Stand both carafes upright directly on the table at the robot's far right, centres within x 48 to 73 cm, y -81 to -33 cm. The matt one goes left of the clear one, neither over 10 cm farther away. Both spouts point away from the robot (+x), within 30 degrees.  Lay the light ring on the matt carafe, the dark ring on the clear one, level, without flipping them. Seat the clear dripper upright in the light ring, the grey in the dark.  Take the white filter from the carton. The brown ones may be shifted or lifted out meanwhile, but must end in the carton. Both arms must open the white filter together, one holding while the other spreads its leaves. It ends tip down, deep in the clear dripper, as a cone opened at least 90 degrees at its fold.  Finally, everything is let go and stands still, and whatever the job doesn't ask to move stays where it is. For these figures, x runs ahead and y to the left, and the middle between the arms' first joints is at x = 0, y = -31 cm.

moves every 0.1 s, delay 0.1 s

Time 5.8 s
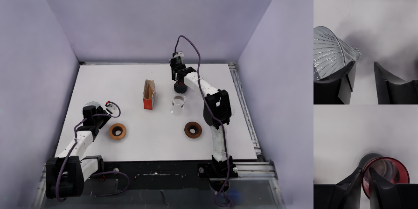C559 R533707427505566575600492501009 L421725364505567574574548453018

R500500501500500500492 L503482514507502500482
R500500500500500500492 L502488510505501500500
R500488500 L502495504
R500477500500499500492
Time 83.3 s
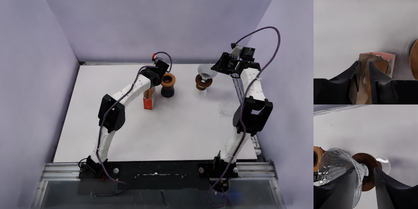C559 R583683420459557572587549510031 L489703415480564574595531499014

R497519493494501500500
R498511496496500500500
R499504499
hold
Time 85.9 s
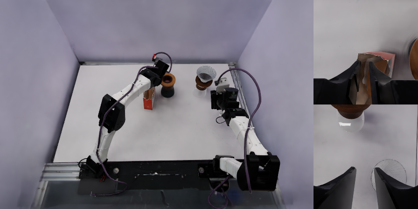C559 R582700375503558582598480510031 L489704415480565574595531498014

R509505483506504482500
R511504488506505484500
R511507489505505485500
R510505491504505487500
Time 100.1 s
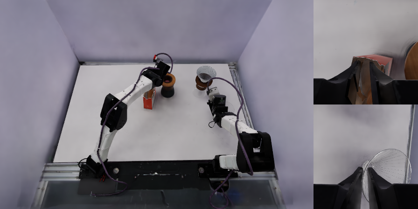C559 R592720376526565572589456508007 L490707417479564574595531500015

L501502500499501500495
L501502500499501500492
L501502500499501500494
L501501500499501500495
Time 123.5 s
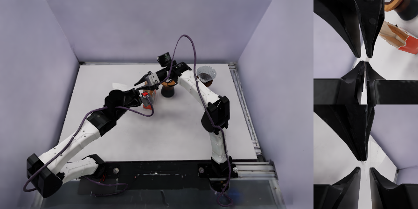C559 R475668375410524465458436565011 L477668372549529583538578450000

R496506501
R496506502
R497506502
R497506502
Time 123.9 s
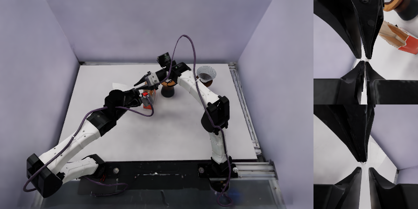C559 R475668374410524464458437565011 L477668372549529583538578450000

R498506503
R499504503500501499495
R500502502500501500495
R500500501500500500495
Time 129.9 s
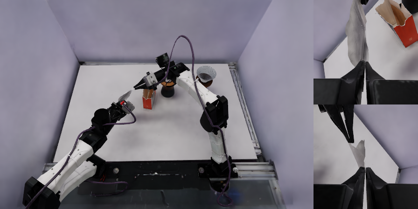C559 R474669375410525465457438566001 L461685368540518590570557458000

L511485520506494494500
L510484514506490491513
L509483508507486489513
L509480503508483487520
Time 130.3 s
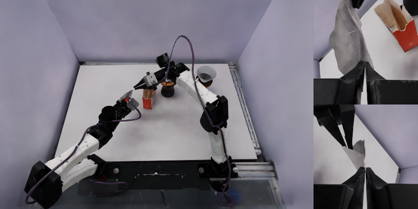C559 R474669375410525465457438566001 L465687372536516592575554461012

L506483502507481486509
L502489503505479486513
L500491503504478486508
L500491502504478486512
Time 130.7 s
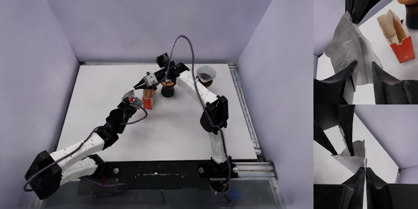C559 R474669375410525465457438566001 L470686371525510596584547474027

L500489502504478485507
L500486503505478484511
L501482504505479483507
L502481504505479483512
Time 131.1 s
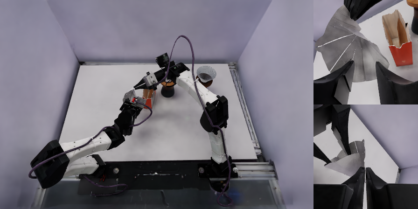C559 R474669375410525465457438566001 L471687372509507599592538489040

L503482503505480483507
L503484502505480484511
L503487502504480485507
L503488502503480485511
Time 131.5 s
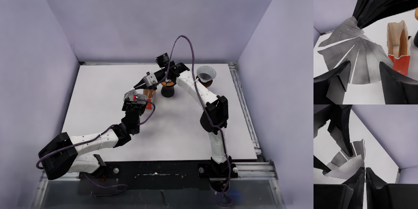C559 R474669375410525465457438566001 L473685373494503600596526505053

L504488501503481484507
L502490500502485488505
L499494498501490494500
L498498498499494499500
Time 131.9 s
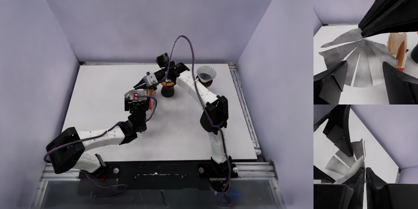C559 R474669375410525465457438566001 L474682374481501598598511518060

L499499498499496501500
L500499498498497502500
L501499498498497503500
L501499499499498503500
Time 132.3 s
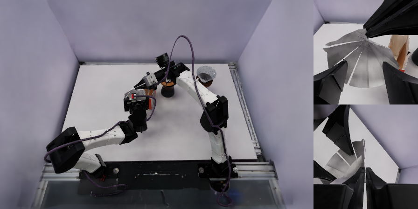C559 R474669375410525465457438566001 L473682373479502598597510521060

hold
hold
hold
hold
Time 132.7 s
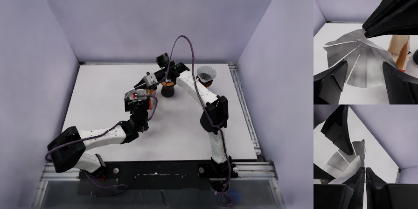C559 R474669375410525465457438566001 L474682373477502597597511522060

hold
hold
hold
hold
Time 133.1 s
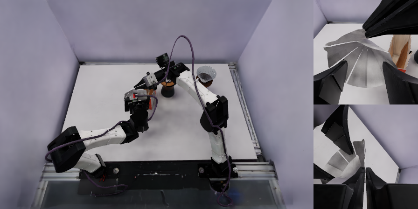C559 R474669375410525465457438566001 L473682373477502597597513522060

hold
L503499490500501499494
L506499481500501499494
L508499467500500499488
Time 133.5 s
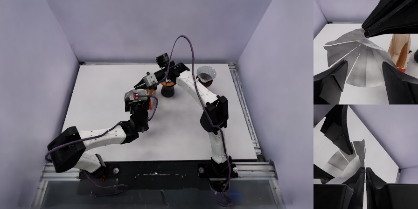C559 R474669375410525465457438566001 L475682371479502598597513521055

L504499459500499499490
L497500467500497499493
L490501474500502499493
L486503481500507499495
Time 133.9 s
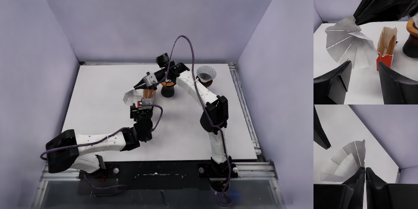C559 R474669375410525465457438566001 L481679361483501599598511516044

L484503490501515499500
L487499499502522497500
R504491503498503500500 L491498507503527498500
R508481506495506501500 L495498511503530498500
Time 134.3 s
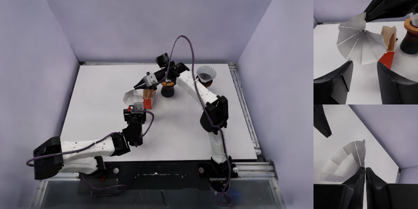C559 R474669375410525465457438566001 L474678359496499600600506504041

R514476510492510503500 L499498511503532498500
R519469513490513505500 L504501509502535499500
R523466516489516508500 L507505507502536501500
R522464518489517511500 L510508504501538501500
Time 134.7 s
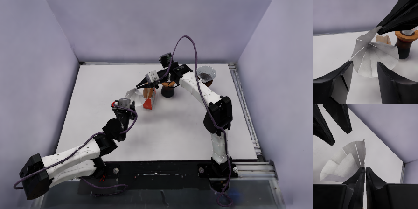C559 R479667377406521472465446577001 L467673364518492598598502483041

R521470520488518513500 L513510502500539500500
R520472522488519514500 L514509500499541499500
R520473525488520514500 L515507497500541497500
R521471527488522514500 L516505494500542496500
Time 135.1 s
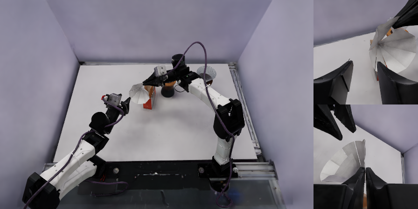C559 R486666381402509485482458589000 L464672369541490590591503459041

R522468527488523515500 L518501491501538495500
R524468527488524515500 L518500489501534496500
R525469527488525515500 L517494485503525496500
R526470528488525515500 L514489484505518496500
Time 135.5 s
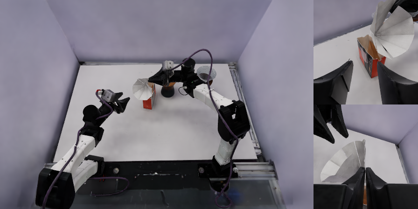C559 R493664386400499502502471596000 L466677370564493577577498436041

R527472528487526515500 L510486487505511497500
R527473529486526516500 L505491491504507498500
R528475529486526516500 L502495494502504498500
R529475529486526516500 L500495496502503498500
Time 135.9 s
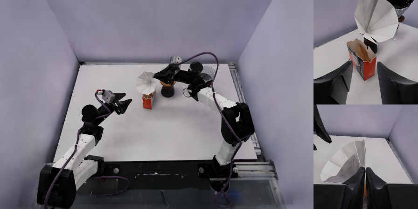C559 R500661391403492521522487597001 L468674368570489571571499429041

R530476529486527515500 L500497497
R531476529486527515500 L500499498
R532476529486527515500 L500502498
R533478529486527515500 L499504499
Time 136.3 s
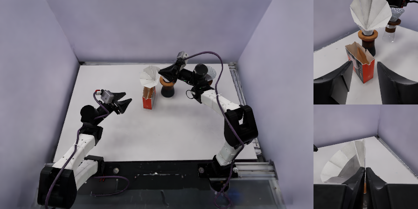C559 R506659396410488542541505591001 L469672367571486569569500428041

R534481530485527515500 L499504500
R535484529484527515500 L499503500
R536486529483527515500 L499502500
R537488528483527514500
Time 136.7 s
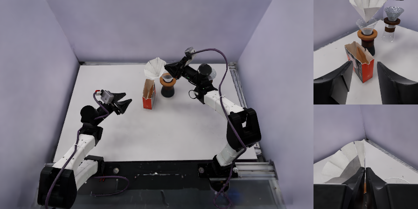C559 R513656402421486560557523579001 L468673367571487569569499428041

R537490528483527514500 L499502501
R537491527484527513500
R535493525487524512500
R532492523490522511500
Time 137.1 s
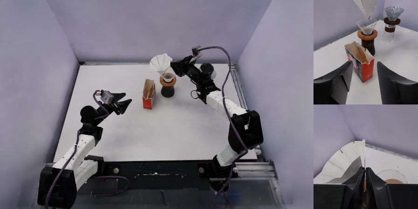C559 R521658408436492576567542561001 L468673367571487569569499428041

R529490520494519509500
R523487516497515508500
R519487513500512506500
R516487511502510505500
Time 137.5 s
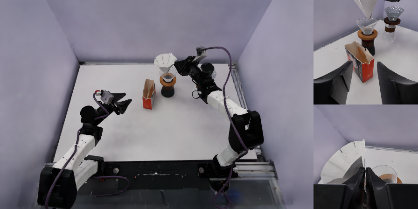C559 R525660411444496583571550550001 L468673367571487569569499428041

R515489510502509504500
R515492510503508504500
R515494510503508503500
R514496510503508503500
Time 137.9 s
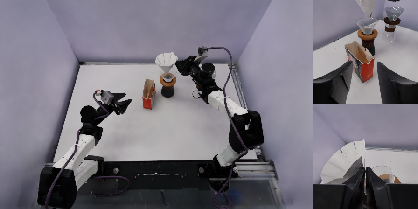C559 R527661412446497584571552547001 L468673367571487569569499428041

R512494509503507503500
R510492509504507503500
R510491509504506502500
R510491509504506502500
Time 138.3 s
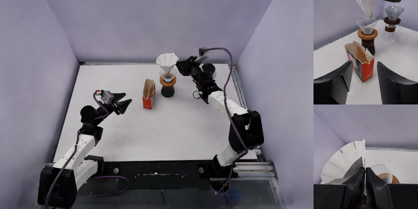C559 R528661412447497585571552547001 L468673367571487569569499428041

R510492509503506502500
R509492508504506502500
R508493508503506502500
R505494506502504502500
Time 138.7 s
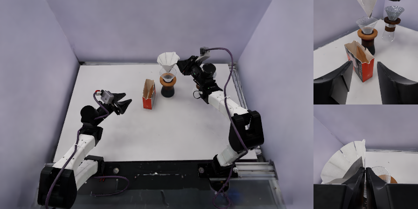C559 R529660413450494586572552546001 L468673367571487569569499428041

R503498504
R501500503
hold
hold
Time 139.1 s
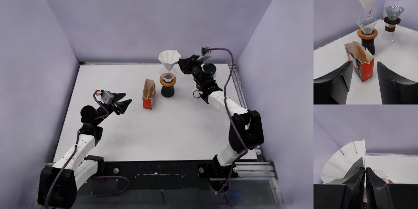C559 R530660414452493588573553544001 L468673367571487569569499428041

hold
R499498499
R499498499
R499498499
R499498499
R499498499
R499498499
R499498499
R499498499
R499498500
R499498500
hold
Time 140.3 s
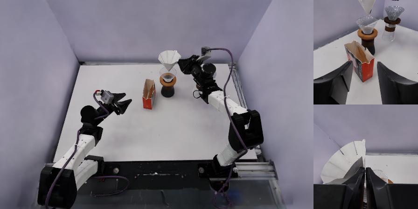C559 R530659414452493588573553544001 L468673367571487569569499428041

hold
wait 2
R500511501
R500520502
R500529502
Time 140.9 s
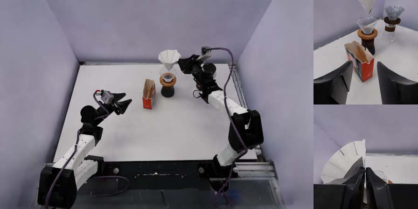C559 R530659414452492587573553544001 L468673367571487569569499428041

R500538502
R501540501
R501534500
R501528499
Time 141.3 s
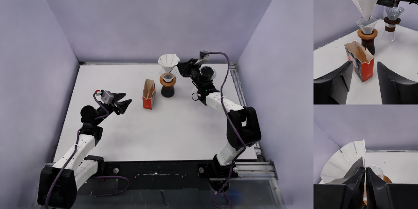C559 R530669415452495588573553543001 L468673367571487569569499428041

R502525499
R502526498
R502527498
R502521498
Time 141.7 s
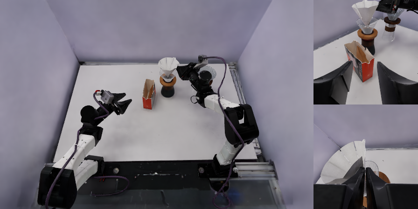C559 R530675416452494588573553543001 L468673367571487569569499428041

R502514498
R502508497501500499516
R502507497501500499516
R502509497500500499513
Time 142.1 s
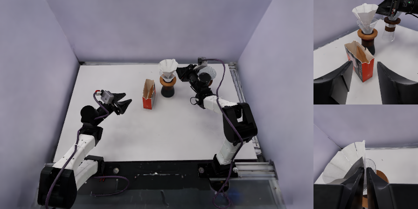C559 R530676416452493588573553544015 L468673367571487569569499428041

R502509496
R501508497
R501506498
hold
